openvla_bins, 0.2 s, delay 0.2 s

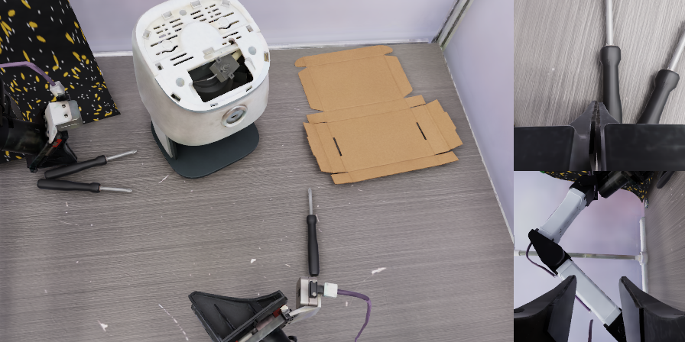R -74 178 658, -60 -72 35, -5 47 88, 40. L -358 -26 943, 65 13 75, 35 83 -44, 0. Camera 866, 7 -47 -88

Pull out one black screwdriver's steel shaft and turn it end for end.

128 128 128 128 128 128 111 149 148 90 130 121 117 0
